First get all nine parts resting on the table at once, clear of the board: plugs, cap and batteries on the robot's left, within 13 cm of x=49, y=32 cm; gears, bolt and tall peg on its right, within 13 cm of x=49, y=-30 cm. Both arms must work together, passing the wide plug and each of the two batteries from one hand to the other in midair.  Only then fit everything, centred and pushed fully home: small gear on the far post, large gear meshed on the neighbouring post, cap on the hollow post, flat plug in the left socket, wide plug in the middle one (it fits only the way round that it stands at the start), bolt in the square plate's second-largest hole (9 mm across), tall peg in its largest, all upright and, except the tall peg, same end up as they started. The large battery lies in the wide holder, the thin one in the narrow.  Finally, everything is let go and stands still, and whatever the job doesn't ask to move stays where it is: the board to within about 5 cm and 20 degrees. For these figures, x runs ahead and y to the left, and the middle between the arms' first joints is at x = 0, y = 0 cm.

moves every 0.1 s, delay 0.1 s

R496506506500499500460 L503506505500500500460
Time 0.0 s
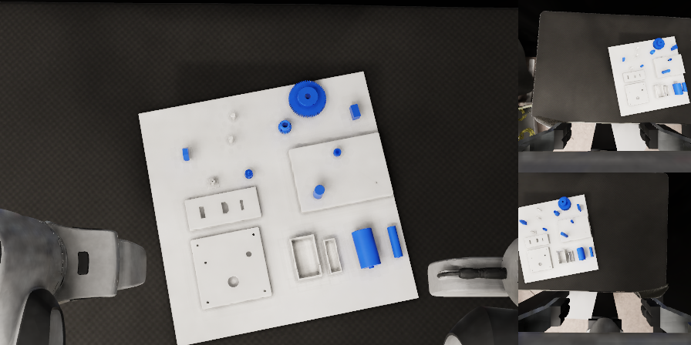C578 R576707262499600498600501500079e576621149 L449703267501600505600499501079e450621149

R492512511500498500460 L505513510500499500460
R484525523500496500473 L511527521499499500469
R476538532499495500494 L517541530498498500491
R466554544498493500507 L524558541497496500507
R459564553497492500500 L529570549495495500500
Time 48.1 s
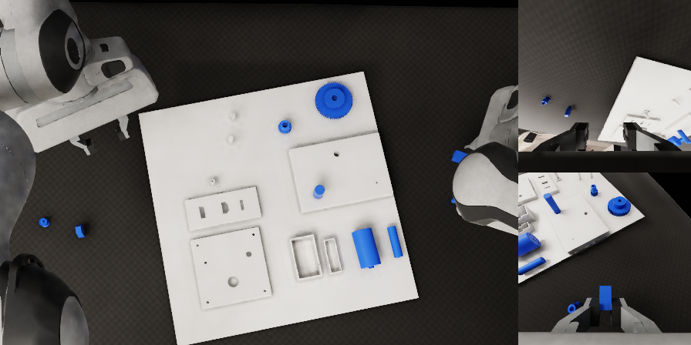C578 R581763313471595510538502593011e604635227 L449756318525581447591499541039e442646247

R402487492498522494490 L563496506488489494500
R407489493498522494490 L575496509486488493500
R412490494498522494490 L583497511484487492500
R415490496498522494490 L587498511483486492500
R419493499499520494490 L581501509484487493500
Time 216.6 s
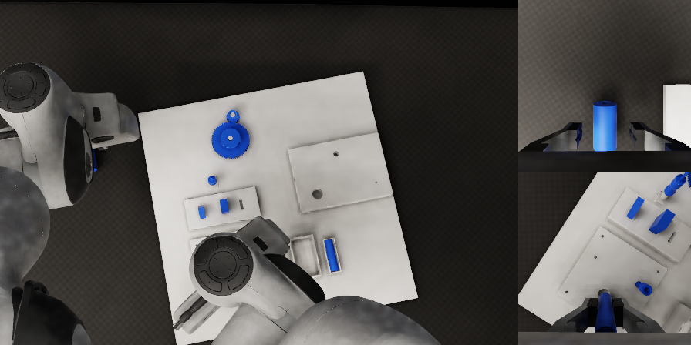C578 R495772268500600500573500568015e546631222 L433772321500600500598500518054e445639240

L499496497
L499496497
L499496497
L499496497
L500496497
L500497497
L500498497
L500499497
L500500497
hold
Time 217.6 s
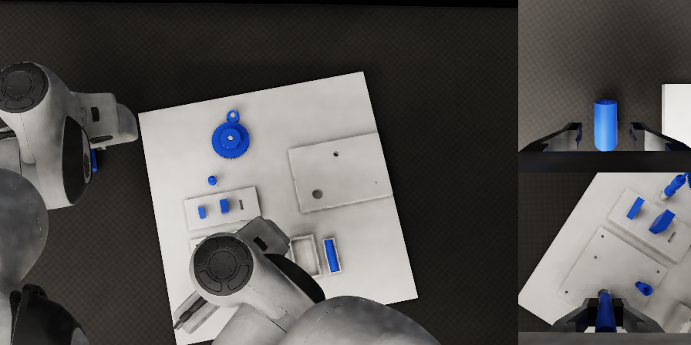C578 R495772268500600500573500568015e546631222 L433771320500600499598500518054e445638240

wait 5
L500507501
L500514500
R500501499 L500518500
L500521500
L500520502
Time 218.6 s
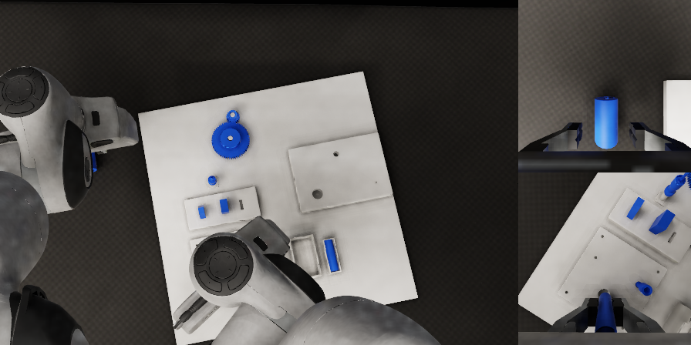C578 R495772268500600500573500568015e546631222 L433772319500600499598500518054e445638240

R499501499 L500517504
R499501500 L500514505
R499501500 L500512506
R499501500 L500511507
R499502500 L500511507
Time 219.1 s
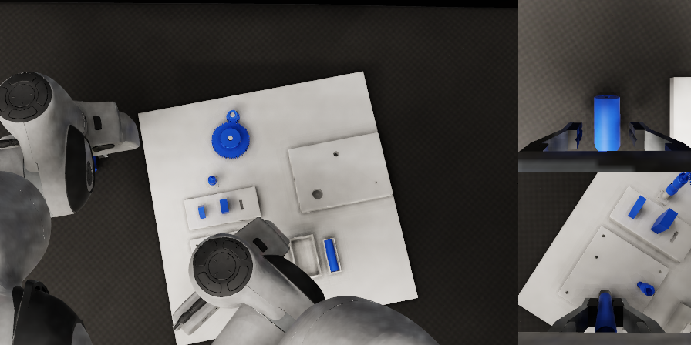C578 R495773267500600500573500568015e546631222 L433775318500600499598500518054e445639241

L500511507
R499502501 L500510507
R499502501 L500509508
R499502501 L500508508
R499503501 L501506506
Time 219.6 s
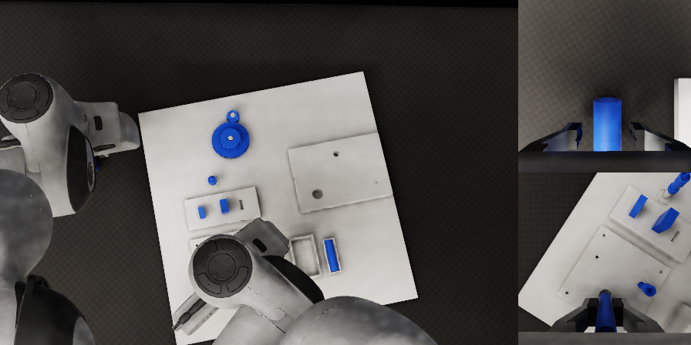C578 R495773267500600500573499568015e545631222 L433776319500600499598500518054e445640242

R499504501 L501503503
R499504501
R500504501
R500504501 L501497499
R500504501 L500497499
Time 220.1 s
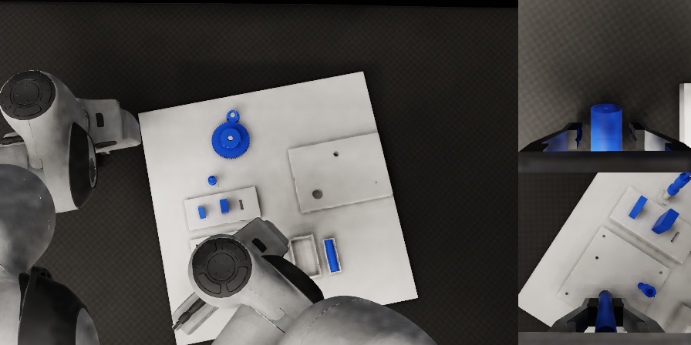C578 R494773268500600501573499568015e545632222 L433778320500600500598500518054e445642244

R500504501 L500497499
R500504500 L500498499
R500503500 L500498498
L500498498
R500498500 L500498498
R500496500 L500498498
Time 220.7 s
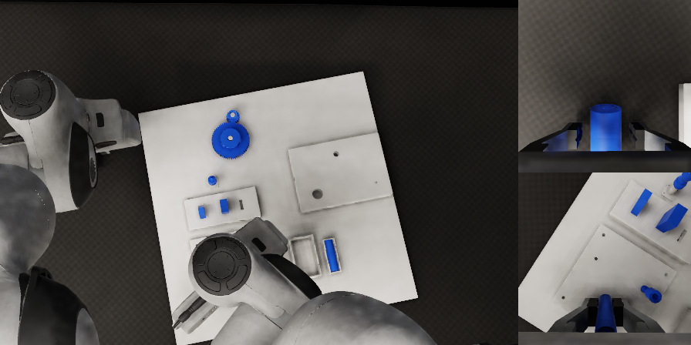C578 R494775268500600500573500568015e544633223 L433778320500600500598500518054e445642244

R500496500 L500498498
R500496500 L500498498
R501496499 L500498498
R501496499 L500498498
R501496499 L500498498
R501496499 L500498498
R501496499 L500499498
R501496499
R501496499
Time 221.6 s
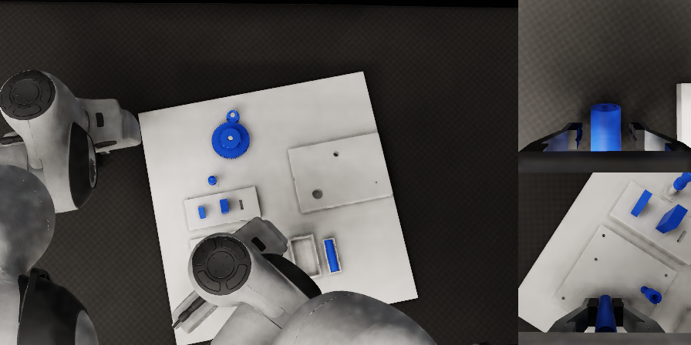C578 R494775268500600500573500568015e544633223 L433778320500600500598500518054e445642243

R501496499
R501496499
R501497499
hold
hold
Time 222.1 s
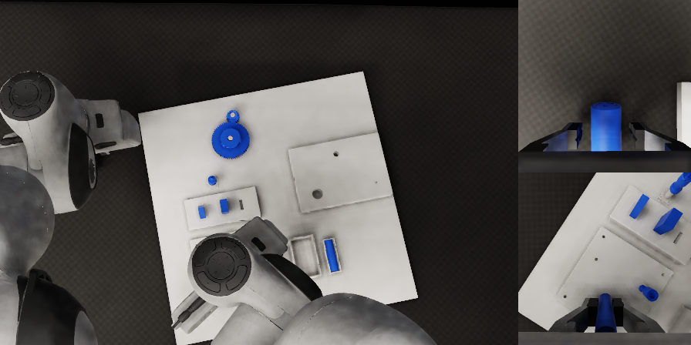C578 R494774268500600501573499569015e545632222 L433778320500600500598500518054e445641243

hold
R501502499
R501502499
R504495497
R507487495
R507486495
R508486494
R505493496
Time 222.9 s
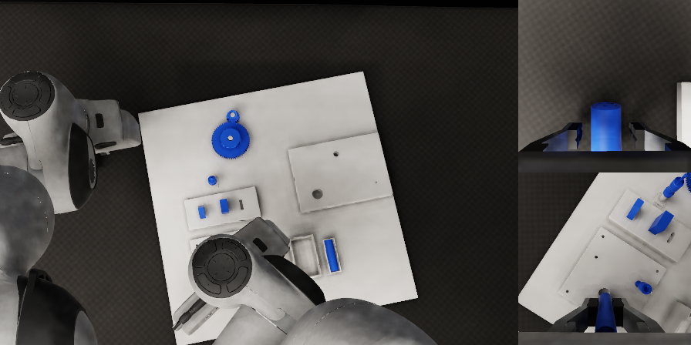C578 R495771267501600501573499569015e546631221 L433778320500600500598500518054e445641243

R502500498
R500506500
R499509501
R499509501
R498509501
R498509501
R498509501
R498510502
R497510502
R497510502
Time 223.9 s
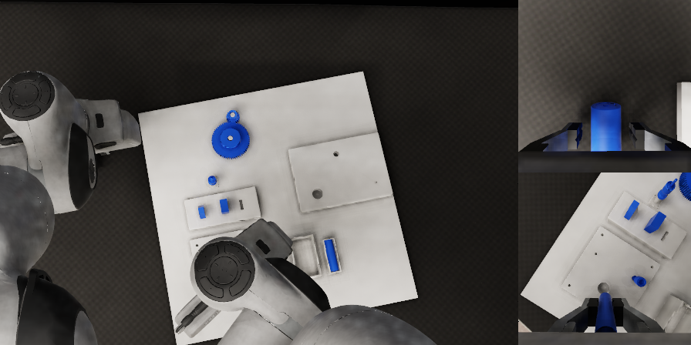C578 R496770267501600501573498569015e547629219 L433778320500600500598500518054e445641243

R496509503
R495507504
R495506505
R495505505
R496504504
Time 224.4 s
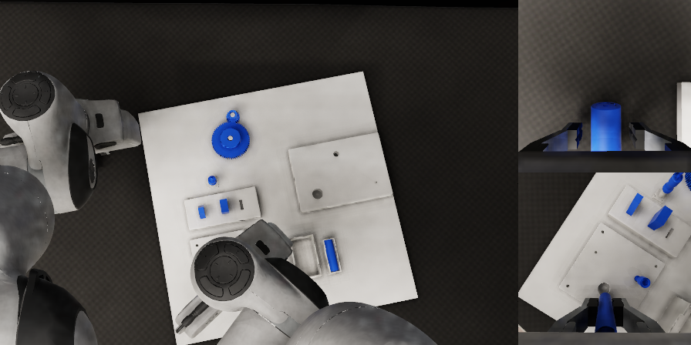C578 R496772267501600501573499569015e546630221 L433778320500600500598500518054e445641243

R497503502
hold
hold
hold
R501498499
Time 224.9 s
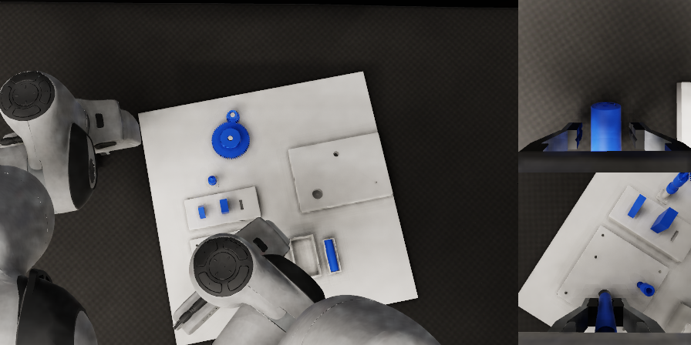C578 R495773268500600500573500568015e546631222 L433777320500600500598500518054e445641243

R501498499
R501498499
R501498499
R501498499
R501498499
R501498499
R501498499
R501498499
R501498499
R501498499
R501498499
R501498499
R501498499
R501498499
R501498499
R501498499
R501499499
hold
